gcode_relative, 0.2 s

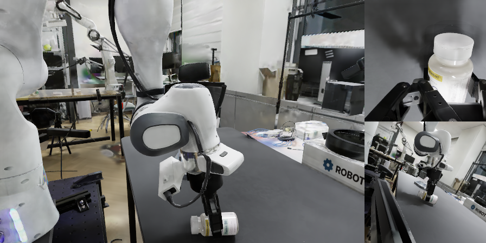R 408 -147 24, 17 -6 -98, 35 94 1, 50. Camera 142 -552 410, 40 88 -25, 91 -41 0

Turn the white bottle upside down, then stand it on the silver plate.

G91 G1 X11.8 Y18.5 Z18.9 A3.6 B2.2 C12.4 S10.3
